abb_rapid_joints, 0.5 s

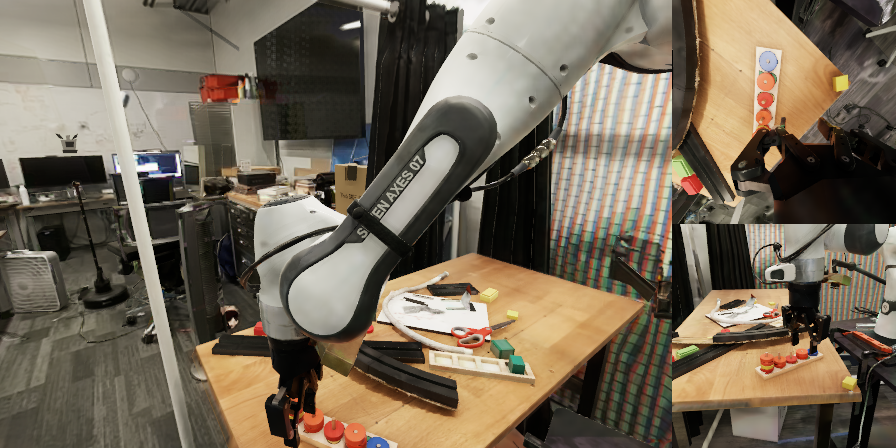R joints 11 10 14 -134 -3 142 1, 462 217 97, -4 -1 -100, -44 90 1, 55. Camera 134 462 512, 68 -68 -25, -71 -70 -2
MoveAbsJ [10.9,9.7,14.0,-134.0,-2.6,142.4,0.8], vmax, fine, tool0;
g_MoveTo 54.7;

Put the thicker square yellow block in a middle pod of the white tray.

MoveAbsJ [14.2,0.8,17.9,-145.5,0.2,146.9,-2.3], vmax, fine, tool0;
g_MoveTo 54.3;
